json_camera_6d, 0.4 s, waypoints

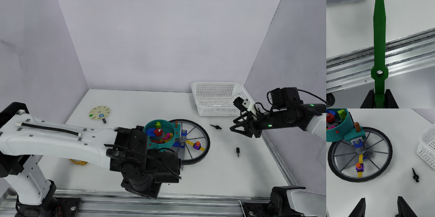R 289 67 625, -62 20 76, 58 -53 62, 44. L -53 251 489, 3 65 76, 95 22 -22, 10. Camera 666, 2 -75 -66
{"right": {"position": [0.289, 0.067, 0.625], "rotation": [-0.527, -0.823, -0.211, 0.581, -0.530, 0.617], "gripper": 0.044}, "left": {"position": [-0.053, 0.251, 0.489], "rotation": [0.307, -0.726, 0.615, 0.951, 0.215, -0.221], "gripper": 0.010}}

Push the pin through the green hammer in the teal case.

{"right": {"position": [0.289, 0.067, 0.625], "rotation": [-0.527, -0.823, -0.211, 0.581, -0.530, 0.617], "gripper": 0.043}, "left": {"position": [-0.050, 0.246, 0.496], "rotation": [0.295, -0.745, 0.598, 0.955, 0.213, -0.206], "gripper": 0.000}}
